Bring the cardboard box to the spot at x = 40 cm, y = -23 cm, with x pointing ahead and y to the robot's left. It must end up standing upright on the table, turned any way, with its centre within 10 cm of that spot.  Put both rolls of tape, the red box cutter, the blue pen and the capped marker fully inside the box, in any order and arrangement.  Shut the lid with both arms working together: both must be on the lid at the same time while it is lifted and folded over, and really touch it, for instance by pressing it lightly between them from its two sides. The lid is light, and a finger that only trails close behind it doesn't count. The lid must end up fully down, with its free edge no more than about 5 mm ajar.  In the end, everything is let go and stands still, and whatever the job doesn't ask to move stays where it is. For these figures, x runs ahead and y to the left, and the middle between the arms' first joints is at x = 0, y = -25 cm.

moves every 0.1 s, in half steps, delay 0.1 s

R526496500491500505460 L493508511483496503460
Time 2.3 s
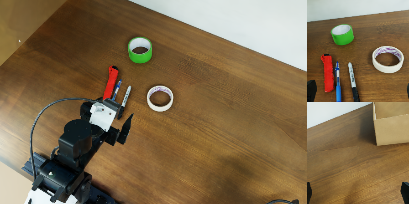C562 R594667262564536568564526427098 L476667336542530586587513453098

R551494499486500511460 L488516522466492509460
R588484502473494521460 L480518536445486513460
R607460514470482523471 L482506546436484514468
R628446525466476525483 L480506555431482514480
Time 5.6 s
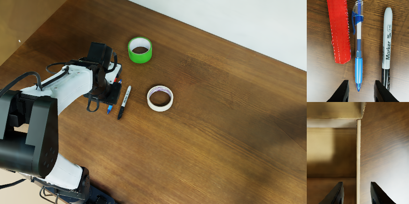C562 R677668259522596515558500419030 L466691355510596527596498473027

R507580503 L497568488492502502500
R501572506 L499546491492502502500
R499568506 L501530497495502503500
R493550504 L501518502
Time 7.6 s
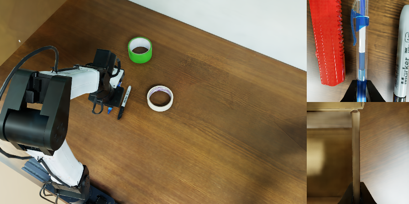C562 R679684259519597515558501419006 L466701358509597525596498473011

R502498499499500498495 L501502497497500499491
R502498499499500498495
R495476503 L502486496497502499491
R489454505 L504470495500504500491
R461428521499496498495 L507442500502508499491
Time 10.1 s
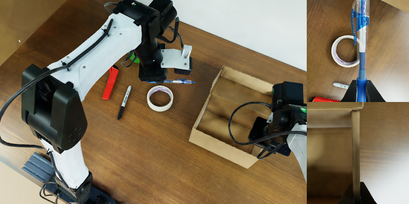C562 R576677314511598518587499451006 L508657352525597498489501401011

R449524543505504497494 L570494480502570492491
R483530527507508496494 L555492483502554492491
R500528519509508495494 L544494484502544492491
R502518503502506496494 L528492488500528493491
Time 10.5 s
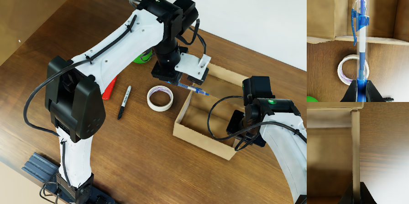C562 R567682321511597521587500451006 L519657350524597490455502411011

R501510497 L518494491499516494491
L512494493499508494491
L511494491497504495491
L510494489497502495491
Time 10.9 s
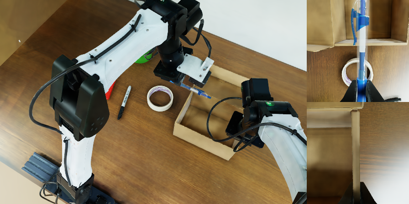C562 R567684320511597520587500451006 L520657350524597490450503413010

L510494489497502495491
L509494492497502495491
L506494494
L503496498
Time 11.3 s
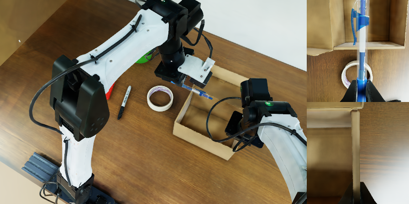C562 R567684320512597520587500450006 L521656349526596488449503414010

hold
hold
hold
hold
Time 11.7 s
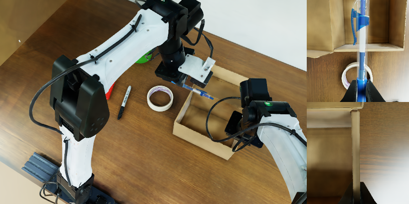C562 R567684320512597520587500450006 L521656349526596488449503414010

R503500498501500497528
R502500499501500497528
R500496500500500500519
R498494504
R496494505
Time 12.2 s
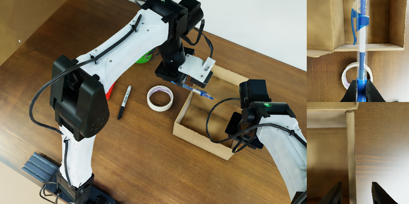C562 R568684320514597520586498450033 L521656349526596488449503414010

R496494505
R492470498
R487446494
R483398492507498503500 L518502487498500501491
R480356494514498503500 L535506476498498504491
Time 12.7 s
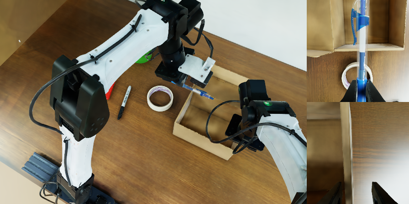C562 R567682316514598513587494450033 L522656349526596488449503414010

R521358508539480506500 L554512465496498505491
R563382522560460510500 L560520461494494506491
R601436520565442510500 L560528461494490509491
R612486507555428506500 L560528463495490510491
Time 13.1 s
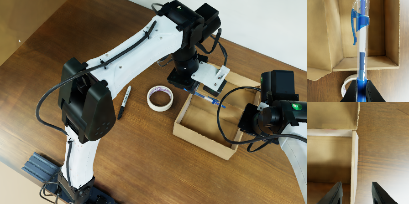C562 R576662321509590543591510459033 L531657341525596485446501416010

R587522524553416505500 L560538468496488509491
R563530541558408507500 L557552470496488509491
R543538570564406508500 L539578483496488509491
R527560579562406509500 L521600492496490509491
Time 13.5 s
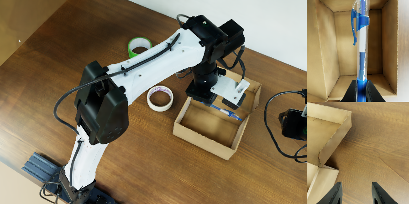C562 R597665329491571569598517494033 L543662335525596485447500415010

R517564586563408511500 L498622497496490512491
R520538598570412511500 L488632496494492513491
R518504583567428506500 L484630493494494513491
R512486561560442506500 L482626494494496513491
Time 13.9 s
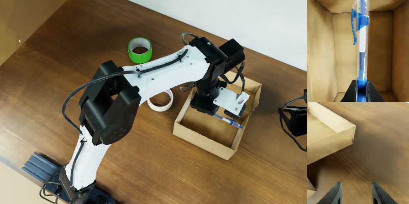C562 R603680342462554575593521531033 L544677335525596485449500414010

R500472531542460503500 L482612494496496512491
R498468515529474501500 L482600494496496512491
R498472501520486502500 L482584494496496509491
R502482499513490502500 L483574496496496509491
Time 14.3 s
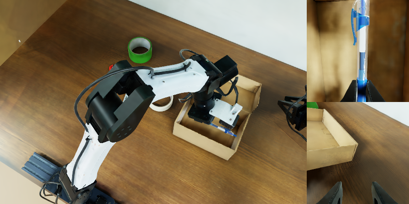C562 R603679348448540576585515550033 L544691335524596484449498414010

R503490498510494501500 L481556495496496509491
R505490497508494502500 L482542497498496508491
R505494497506496501500 L483530496498496508491
R504496500 L485526498498496508491
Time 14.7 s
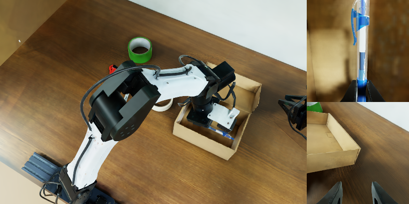C562 R603678348446537576584514553033 L544696334523596483449497414010

L485526498498496508491
L485526498498496508491
L485522498498496508491
L490516499
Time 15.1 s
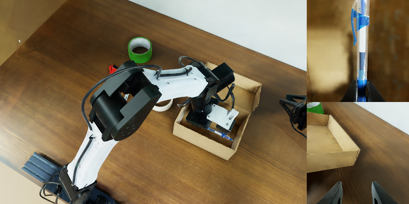C562 R604677348445536576583513554033 L543698334521596483450496414010

L497506502
hold
hold
hold
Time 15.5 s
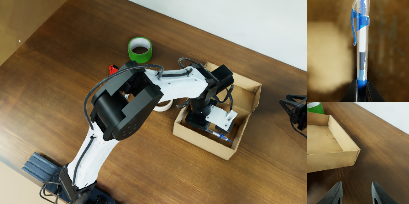C562 R604677348445536576583513554033 L542699334520597483451495413010

hold
L500500500499500498514
L500498500501500497512
L502498499500500500509
hold
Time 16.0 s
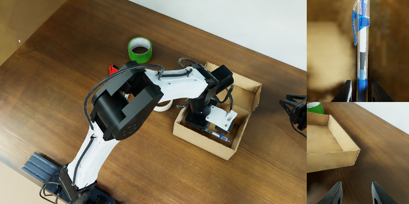C562 R604677348445536576583513554033 L542700334520597483451495413022

hold
L503496501
L503470501
L503442501501500497500
L510390508503500493500
L517346513506500487500
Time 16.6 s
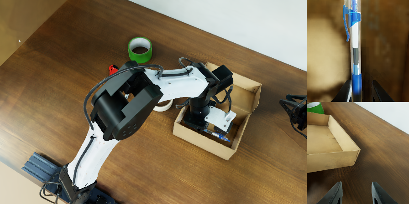C562 R604677348445536576583513554033 L539698332515597480451490413022

L514312522510492482500
L501302528512482478500
L454352547510452482500
L409404565509424485500
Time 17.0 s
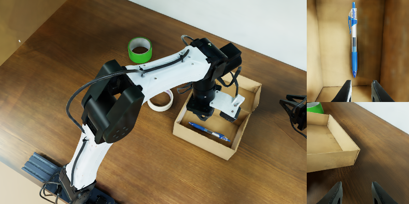C562 R604677348445536576583513554033 L538671335520597484458494410022

L369460573503404493500
L356494572502396499500
L355510570501392502500
L352512569501390502500
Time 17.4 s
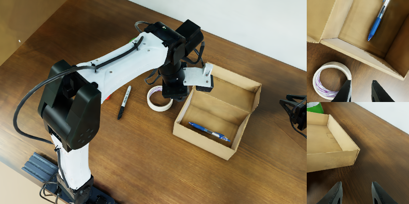C562 R604677348445536576583513554033 L518669346527596496502495400022

L351510570501390502500
L351508570504390502500
L352510569504392502500
L352510569504392502500
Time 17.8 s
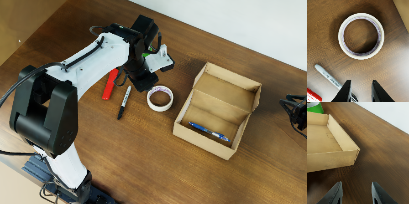C562 R604677348445536576583513554033 L494673357523597510557495418022

L356510567504394502500
L359510565505398504500
L387510548504418502500
L413514534500434504500
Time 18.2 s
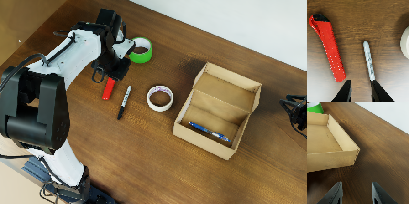C562 R604677348445536576583513554033 L472675368513597522591497459022

L450512519499460503500
L476506510500478504500
L487498510504490502500
L491496508504494502500
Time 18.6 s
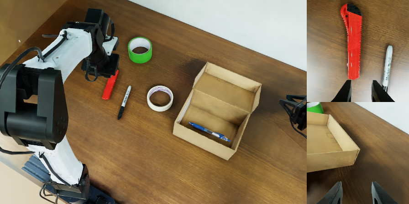C562 R604677348445536576583513554033 L465677371508597523598496479022

L491496508
L493496507
L493496507
L494496506
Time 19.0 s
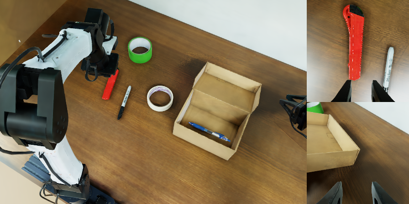C562 R604677348445536576583513554033 L464677371508597523598497481022

L495498503
L499498503
hold
hold
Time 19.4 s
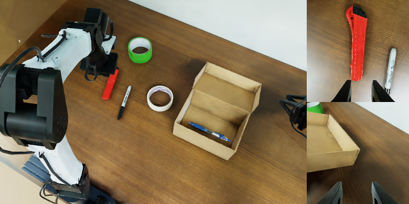C562 R604677348445536576583513554033 L464677372507597524598498481022

hold
L500520512500504500527
L499542522500506500527
L499572524498508501512
L498590520494510501500
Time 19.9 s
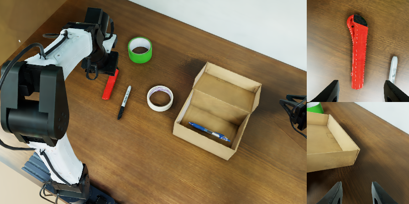C562 R604677348445536576583513554033 L464680376507596528598498481048

L499596510491510501500
L499594503489508502500
L501580497491506501500
L501570494491506501500
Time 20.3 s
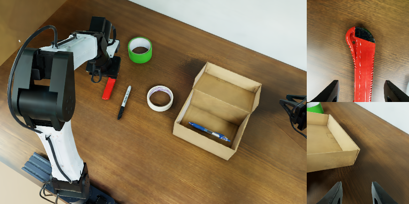C562 R604677348445536576583513554033 L464693381507596527598499479048

L501548490493504500500
L501530486493504500500
L501518483496504500500
L500514484496504500500
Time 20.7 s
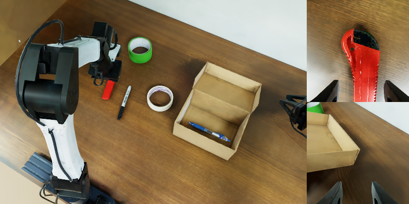C562 R604677348445536576583513554033 L464699382507596527598499478048

L500514484493504500500
L500512484493504500500
L501512486496504500500
L502512487
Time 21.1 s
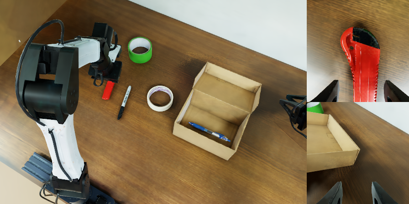C562 R604677348445536576583513554033 L464699381507596526597499477048

L502508492
hold
L502498503
hold
